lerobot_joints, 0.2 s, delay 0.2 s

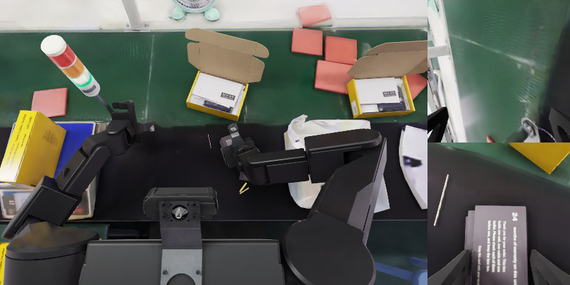R joints -53 35 107 -115 -85 -64 11, 351 -113 24, 53 21 -82, 36 -93 0, 59. L joints 14 -38 -29 108 -21 -40 -47, 448 237 97, 77 0 -63, -63 -1 -77, 99. Camera 56 -46 892, 34 0 -94, -1 -100 -1
{"right_j1.pos": -52.8, "right_j2.pos": 35.1, "right_j3.pos": 107.3, "right_j4.pos": -115.4, "right_j5.pos": -84.7, "right_j6.pos": -64.2, "right_j7.pos": 11.3, "right_grip.pos": 59, "left_j1.pos": 14.3, "left_j2.pos": -38.4, "left_j3.pos": -28.8, "left_j4.pos": 107.9, "left_j5.pos": -20.8, "left_j6.pos": -39.7, "left_j7.pos": -47.3, "left_grip.pos": 99}

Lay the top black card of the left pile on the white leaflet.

{"right_j1.pos": -52.7, "right_j2.pos": 35.1, "right_j3.pos": 107.3, "right_j4.pos": -115.3, "right_j5.pos": -84.7, "right_j6.pos": -64.2, "right_j7.pos": 11.2, "right_grip.pos": 53, "left_j1.pos": 14.3, "left_j2.pos": -38.4, "left_j3.pos": -28.8, "left_j4.pos": 107.9, "left_j5.pos": -20.8, "left_j6.pos": -39.7, "left_j7.pos": -47.3, "left_grip.pos": 99}
